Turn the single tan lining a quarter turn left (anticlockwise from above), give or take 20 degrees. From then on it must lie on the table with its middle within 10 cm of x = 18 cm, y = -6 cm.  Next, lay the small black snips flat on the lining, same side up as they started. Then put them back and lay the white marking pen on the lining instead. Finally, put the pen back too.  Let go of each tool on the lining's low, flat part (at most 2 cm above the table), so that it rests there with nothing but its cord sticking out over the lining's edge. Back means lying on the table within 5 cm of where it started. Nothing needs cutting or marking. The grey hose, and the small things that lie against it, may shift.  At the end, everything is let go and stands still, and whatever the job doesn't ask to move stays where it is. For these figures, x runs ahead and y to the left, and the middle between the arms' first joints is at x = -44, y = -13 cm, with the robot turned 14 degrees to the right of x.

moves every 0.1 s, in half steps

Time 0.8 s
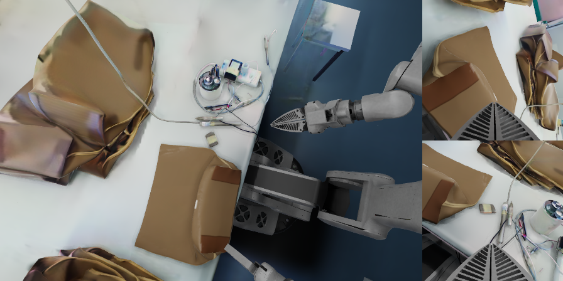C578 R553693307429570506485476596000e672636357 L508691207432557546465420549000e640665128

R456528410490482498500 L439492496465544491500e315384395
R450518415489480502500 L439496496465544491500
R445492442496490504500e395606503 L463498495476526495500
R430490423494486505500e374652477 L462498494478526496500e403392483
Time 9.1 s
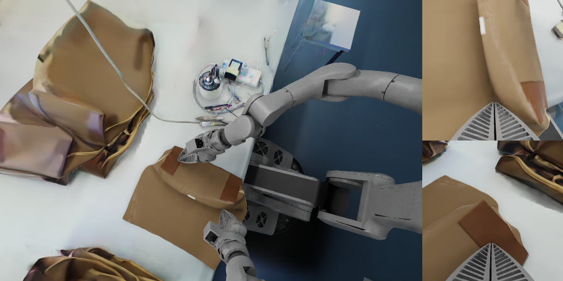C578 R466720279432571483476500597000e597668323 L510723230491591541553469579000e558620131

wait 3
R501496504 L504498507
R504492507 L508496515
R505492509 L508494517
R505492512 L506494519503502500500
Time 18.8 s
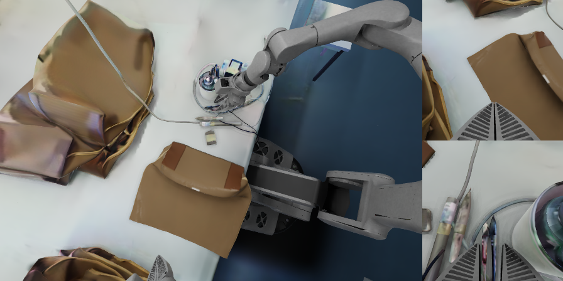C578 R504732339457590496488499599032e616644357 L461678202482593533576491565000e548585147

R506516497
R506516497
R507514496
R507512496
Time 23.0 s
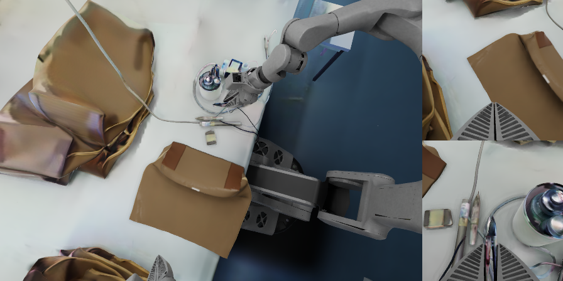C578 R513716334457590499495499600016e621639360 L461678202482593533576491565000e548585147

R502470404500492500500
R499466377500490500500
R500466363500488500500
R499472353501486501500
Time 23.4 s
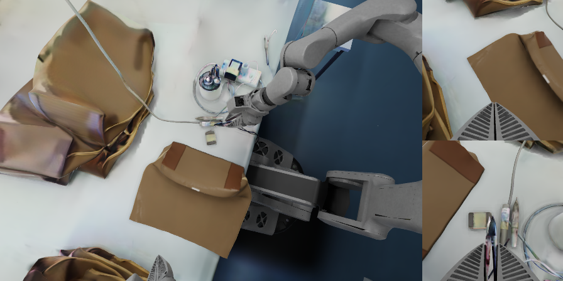C578 R514710309458591497488498599016e613638357 L461678202482593533576491565000e548585147

R497478351500488503500
R497484348499488501500
R489476351500490503500e415420469
R483468353500490506500e409414456
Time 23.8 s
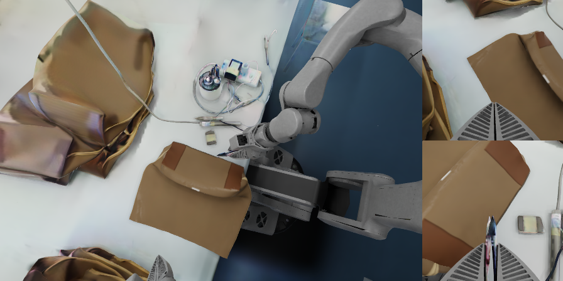C578 R516709280460592493481499598016e598630351 L461678202482593533576491565000e548585147

R482464349500488506500
R488476346500488503500
R493488350500488503500
R486500351500488503500
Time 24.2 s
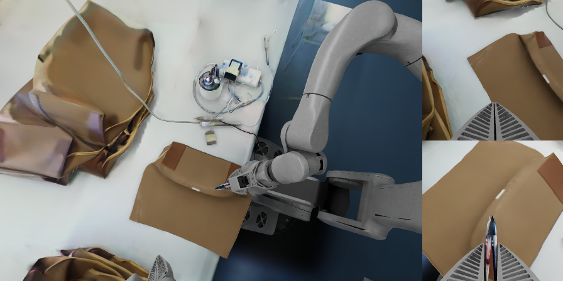C578 R514705250459591490473499596016e581621335 L461678202482593533576491565000e548585147

R480514353500488500500e430486385
R463538364501488499500e441502378
R445554374500488500500
R455580406500490500500
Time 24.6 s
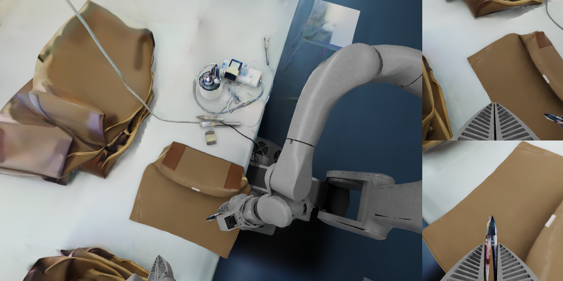C578 R504713225460591487466499594016e571622314 L461678202482593533576491565000e548585147

R472598434500492500500
R490590463e497532452
R502574482e500520473
R498542491
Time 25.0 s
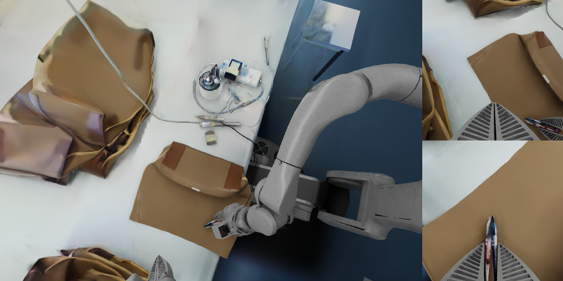C578 R502728219461591486464499593016e570628304 L461678202482593533576491565000e548585147

R496528496
R499518499
R499510499
R499506499
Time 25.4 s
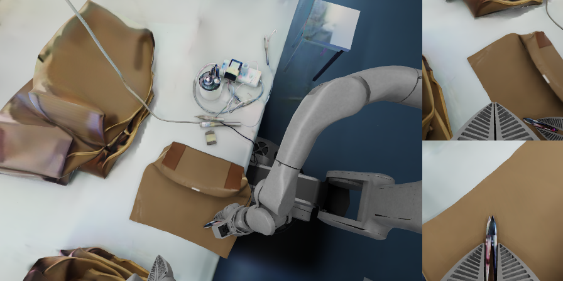C578 R502731219461591486464499593016e570630304 L461678202482593533576491565000e548585147

R497506500
R497506500
R499506501
hold
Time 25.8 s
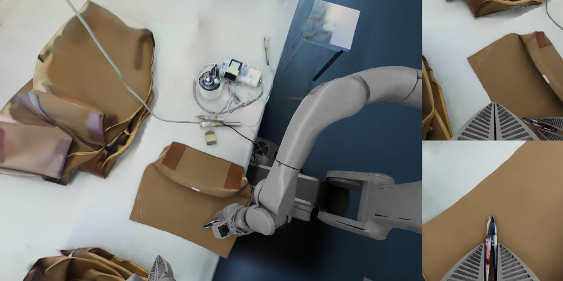C578 R502731219461591486464499593016e570630304 L461678202482593533576491565000e548585147

hold
R500502500500500500526
R500500500500500500526
R504486502500500500517
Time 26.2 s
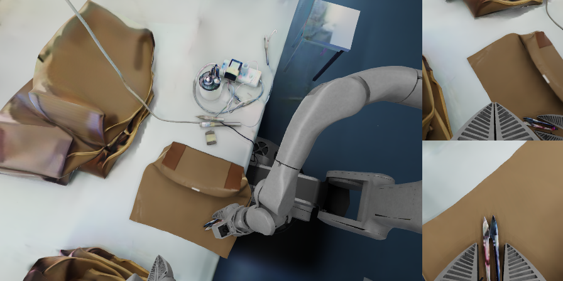C578 R502731219461591486464499593038e570629304 L461678202482593533576491565000e548585147

R507470505500500500505e495464507
R507458505e492452510
R501454507
R501472504
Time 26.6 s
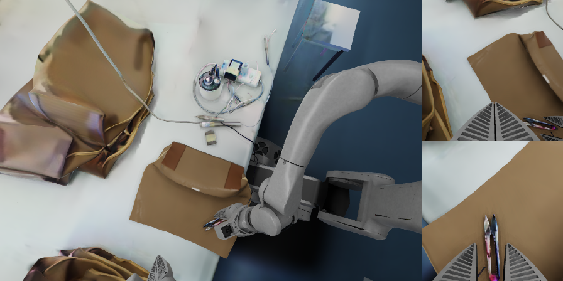C578 R504725219461591486463499593041e569623306 L461678202482593533576491565000e548585147

R499486501
R497494500
R497494500
R497494500
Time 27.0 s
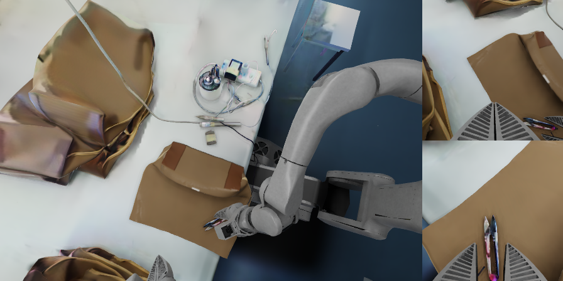C578 R504724219461591486463499593041e569622306 L461678202482593533576491565000e548585147

hold
hold
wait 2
R499512499500494500500
R497524497500488500500
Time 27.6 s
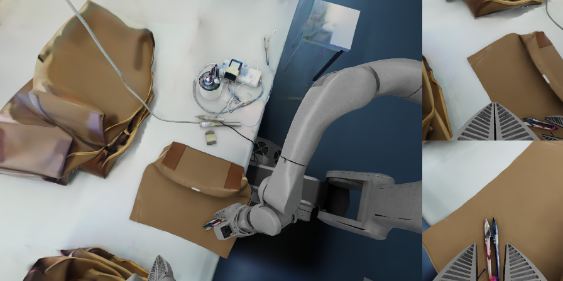C578 R503724219461591484462500592041e569623306 L461678202482593533576491565000e548585147

R500534500503488500500
R504538499501492499500
R504534499
R507530502
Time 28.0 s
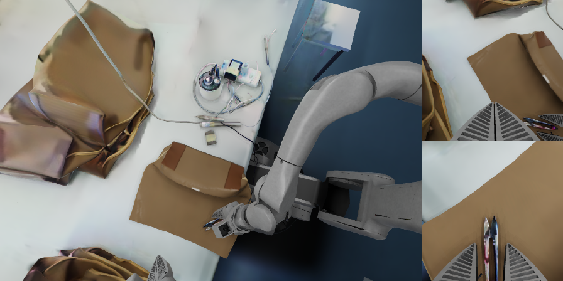C578 R503729219461591483458499591041e569625305 L461678202482593533576491565000e548585147

R506520500
R504512499
R503508500
R504508499
R504508499
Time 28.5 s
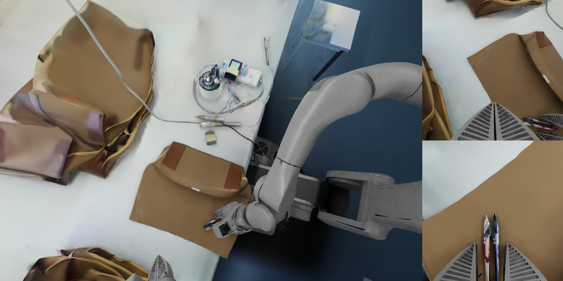C578 R503730219462591483458499591041e569626305 L461678202482593533576491565000e548585147

R503506500
R503504500
R503504500
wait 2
R503500500500500500495
R503500500500500500495
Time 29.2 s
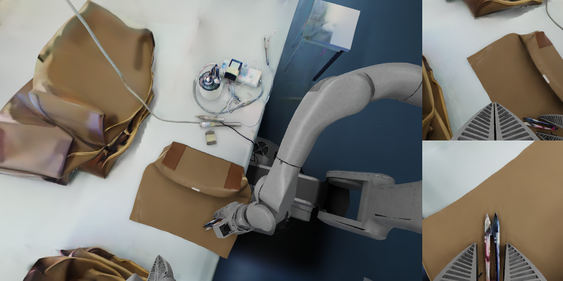C578 R503731219462591483457499590038e570626305 L461678202482593533576491565000e548585147

R500500500500500500491
R499500501500500500491
R499500501500500500491
R500500503500500500491
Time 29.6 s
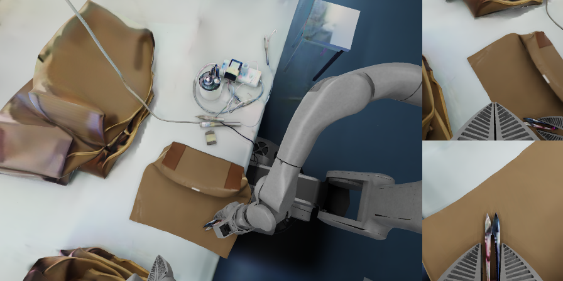C578 R503731219462591483457499590024e570626305 L461678202482593533576491565000e548585147

R500500503500500500491
R500500500500500500491
R500500500500500500491
R500498500500500500492
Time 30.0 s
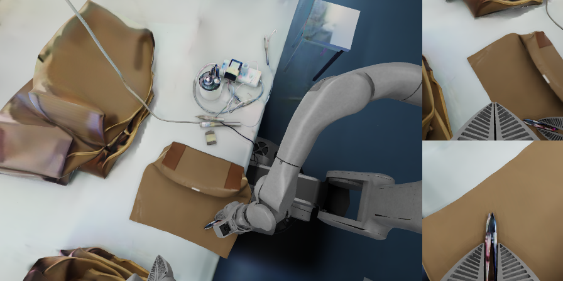C578 R503731219462591483458499591016e570626305 L461678202482593533576491565000e548585147

R500498500500500500493
R500500500500500500495
R501474499500500500506
R501446499
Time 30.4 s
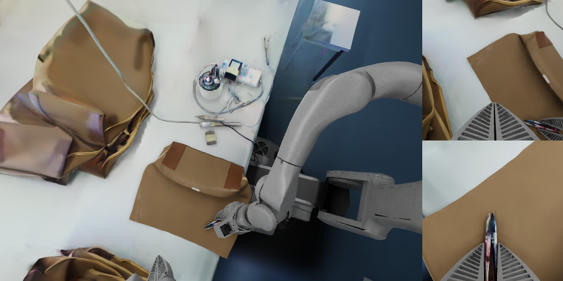C578 R504729219462591483457499590016e570624306 L461678202482593533576491565000e548585147

R501420510
R502414526
R498444521
R495476510
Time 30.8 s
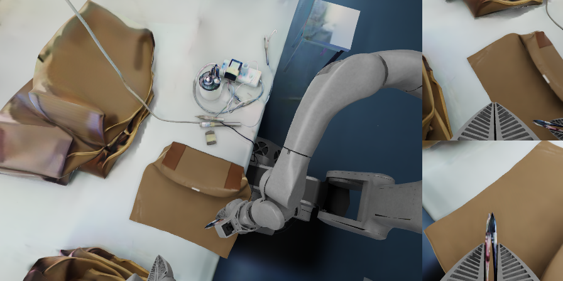C578 R504717222462591483457499590016e569617310 L461678202482593533576491565000e548585147

R499492501
R500494500
R499494499
R499494499
R499496499
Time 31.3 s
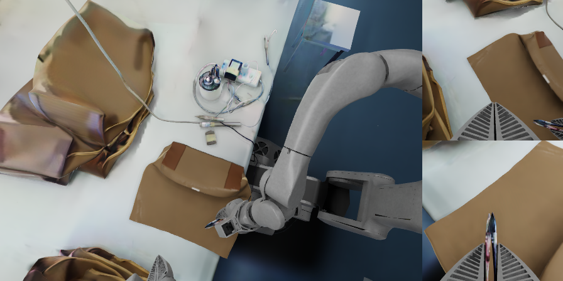C578 R504716222462591483457499590016e570617310 L461678202482593533576491565000e548585147

hold
hold
hold
R509488513500502500500
R519478526500504500500
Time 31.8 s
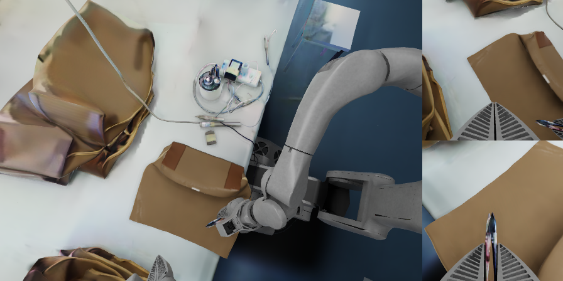C578 R506715224462591483458499591016e570615313 L461678202482593533576491565000e548585147

R527464557500508500500
R533454581500512500500e528446575
R527454610500516503500e542444594
R518460635501516504500
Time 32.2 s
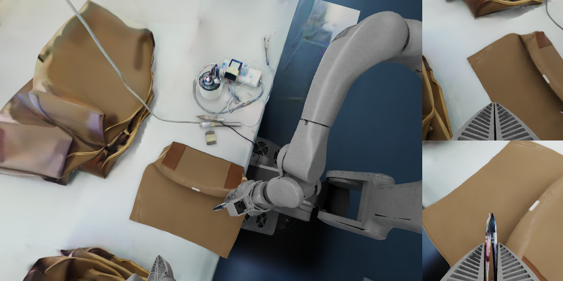C578 R513707241461591487465499594016e576607327 L461678202482593533576491565000e548585147

R506480646499516501500
R491494651499516501500
R490502652500514500500
R490504650500514500500
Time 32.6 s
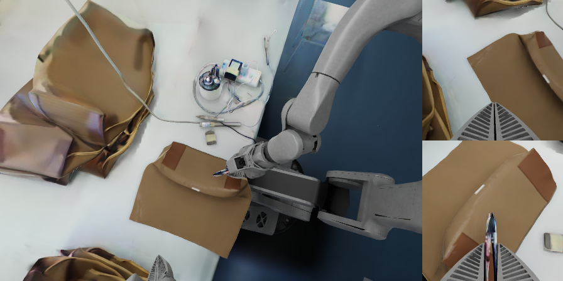C578 R513706270460591490475499597016e590605346 L461678202482593533576491565000e548585147

R489506651501514501500
R491506651500514500500
R493508650499514501500e578538553
R490512652500516503500e576548545
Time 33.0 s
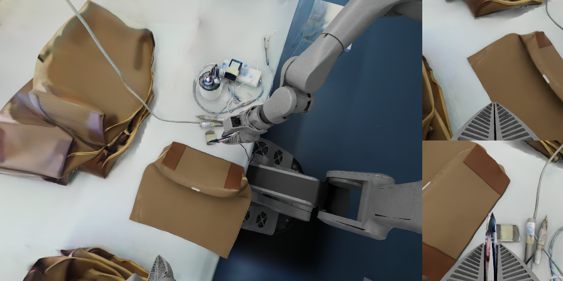C578 R510706300458590495484498599016e605609357 L461678202482593533576491565000e548585147

R500534649499516499500
R499540644500516497500
R497550643500516497500
R498558637499514499500e538554512
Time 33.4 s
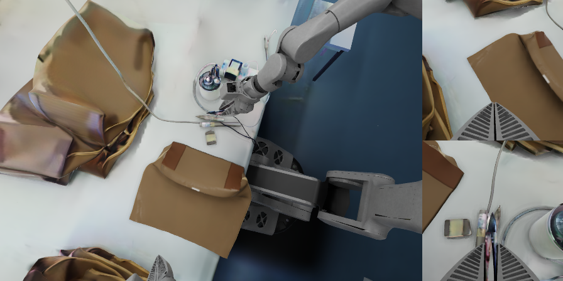C578 R507712328457590499494498600016e615615362 L461678202482593533576491565000e548585147

R500578598500510497500e522562504
R513608561500508494500
R510592523
R503566506
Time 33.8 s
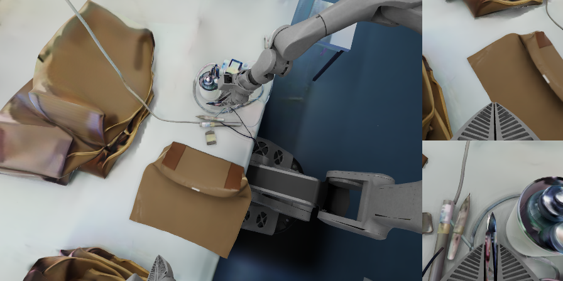C578 R507728340458591501498498600016e617624362 L461678202482593533576491565000e548585147

R501546499
R503534497
R501520499
R503512500
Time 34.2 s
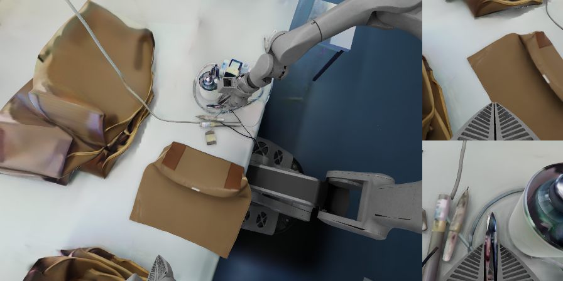C578 R507732340458591501498499600016e616626361 L461678202482593533576491565000e548585147

R503508500
R503508500
R503508500
R503508500
R501504499
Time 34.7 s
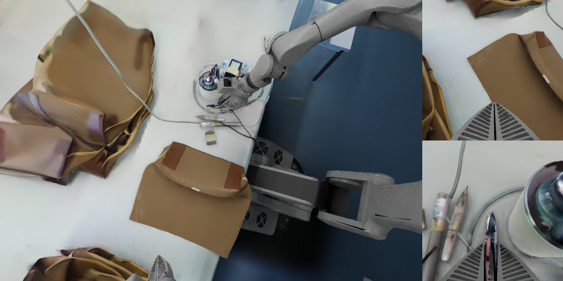C578 R507733340458591501498498600016e616626361 L461678202482593533576491565000e548585147

hold
hold
hold
R500500500500500500514
R500500500500500500509
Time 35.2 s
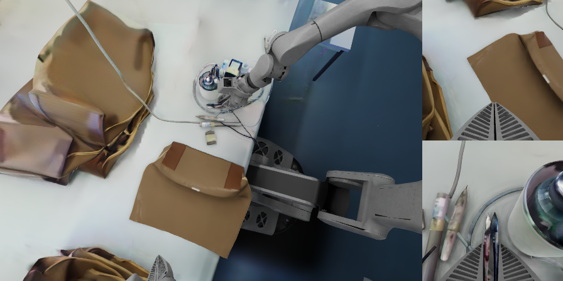C578 R507733340458591501498498600021e616626361 L461678202482593533576491565000e548585147

R503480497497500500505
R500500500500500500500
R500500500
hold
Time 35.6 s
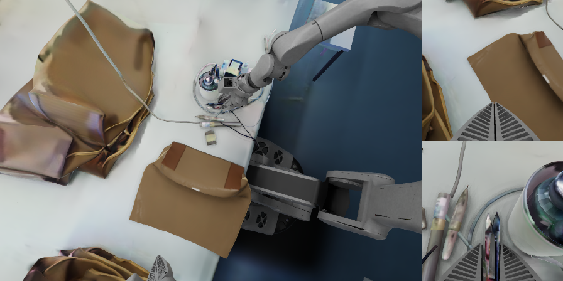C578 R508732340458591501498498600024e616626361 L461678202482593533576491565000e548585147

hold
hold
hold
hold
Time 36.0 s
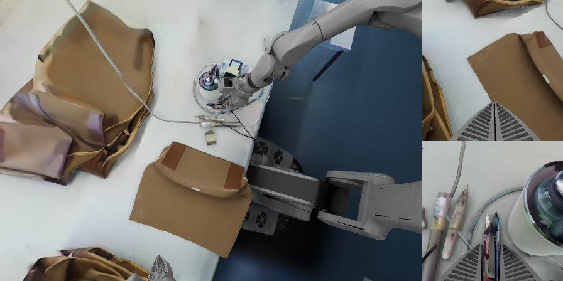C578 R508732340458591501498498600024e617626361 L461678202482593533576491565000e548585147

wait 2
R500496500
R501494499
R501494499
R501494499
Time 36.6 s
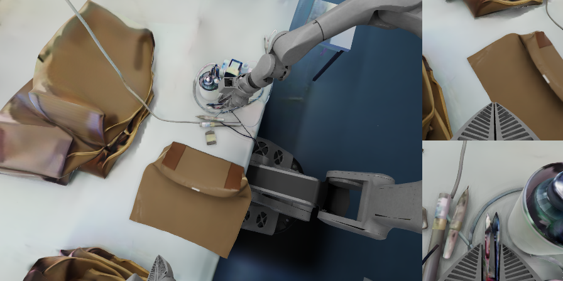C578 R508731340458591501498498600024e617626362 L461678202482593533576491565000e548585147

R503494500
R503494500
R500494500
R500492500
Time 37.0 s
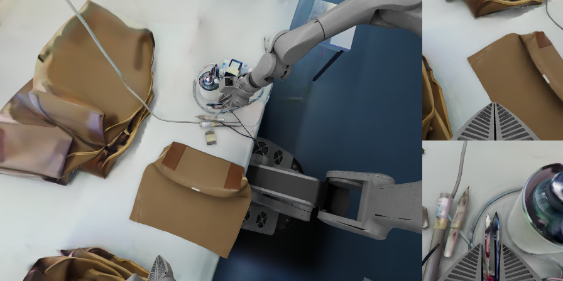C578 R508731340458591501498498600024e617625362 L461678202482593533576491565000e548585147

R501492499
R501492499
R500492500
R500492500
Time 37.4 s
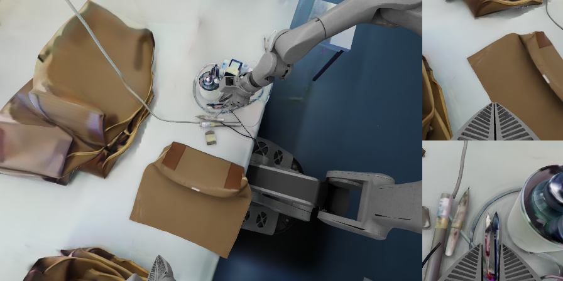C578 R509730340458591501498498600024e617625362 L461678202482593533576491565000e548585147

R499492499
R500492497
R501492499
R500492500
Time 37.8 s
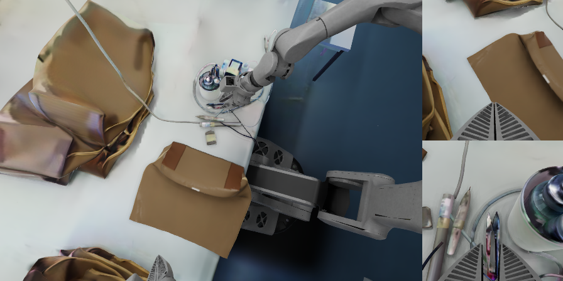C578 R509729340458591501498498600024e618624362 L461678202482593533576491565000e548585147

R500492500
R500490500
R501492499
R499492499
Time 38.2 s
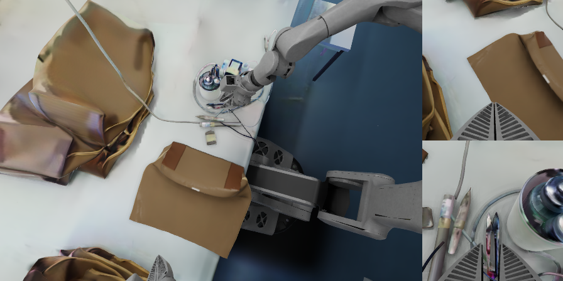C578 R509727339458591501498498600024e618624362 L461678202482593533576491565000e548585147

R499492499
R500492500
R501492499
R501492499
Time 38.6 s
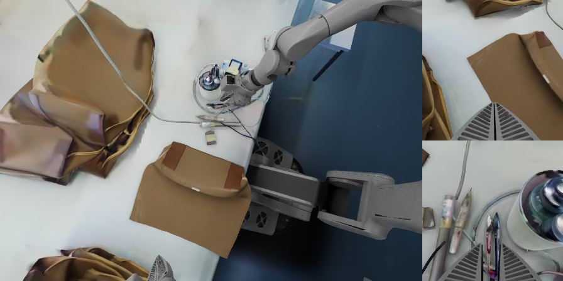C578 R510726339458591501498498600024e619624362 L461678202482593533576491565000e548585147

R500492500
R500492500
R499494499
R499496499
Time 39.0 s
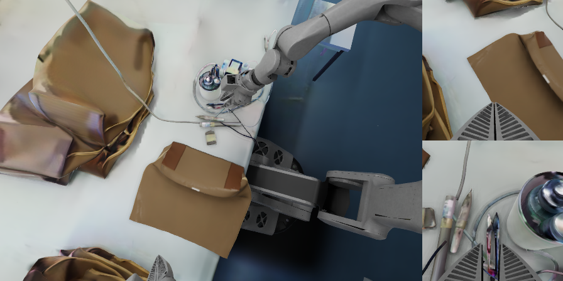C578 R510725339458591501498498600024e618623362 L461678202482593533576491565000e548585147

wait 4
R493490490
R488482481
R466484469499504501500
R449492462497510500500
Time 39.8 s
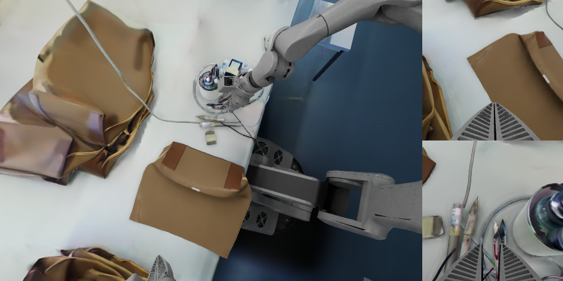C578 R506722335458591501501499600024e614623361 L461678202482593533576491565000e548585147

R437504460499512501500
R434514460500514500500
R445516463499512499500
R456512470500508500500e457526471
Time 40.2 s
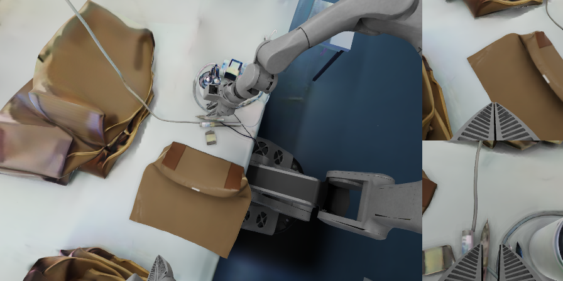C578 R493723328458591505510499600024e603624355 L461678202482593533576491565000e548585147

R478510485e481522485
R503518492
R507512499
R506508500
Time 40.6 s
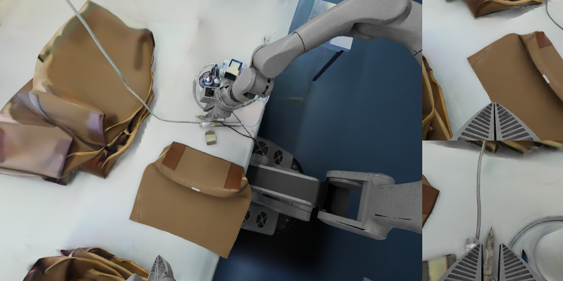C578 R492723327458591505511499599024e600626354 L461678202482593533576491565000e548585147

R506508500
R506508500
R504508502
R503504500
hold
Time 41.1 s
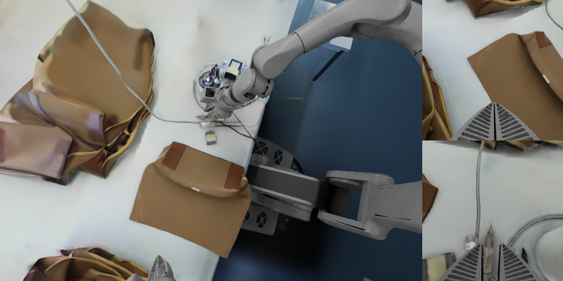C578 R492724327459591505511499599024e600626353 L461678202482593533576491565000e548585147

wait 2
R494506503
R489512502500502500500
R487512504
R491512502
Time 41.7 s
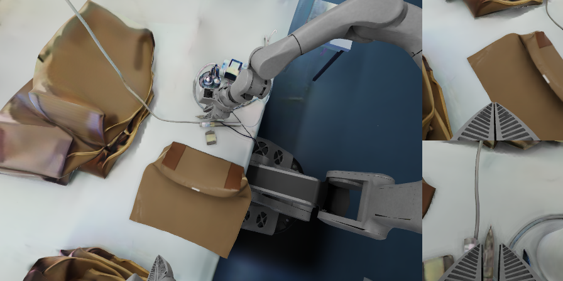C578 R491726327459591505512499599024e599627352 L461678202482593533576491565000e548585147

R494514503
R497516506
R495514507
R495512510
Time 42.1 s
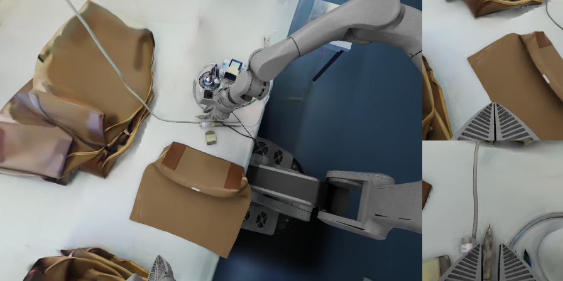C578 R491729328459591505512500599024e599629352 L461678202482593533576491565000e548585147

R495512510
R495510507
R496506504
R496502504
